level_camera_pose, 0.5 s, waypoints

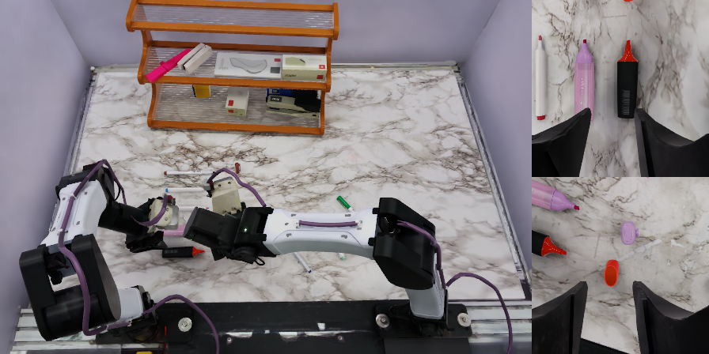R -80 878 330, -25 80 54, 93 4 36, 45. L -226 875 337, 70 71 4, 4 2 -100, 44. Camera 962, 0 87 49, 100 0 0
R480720332475580554593504536045 L444719334570571504504502400044

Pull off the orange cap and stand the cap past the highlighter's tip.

R494712338474580554593505537045 L444703333571570502504499400045
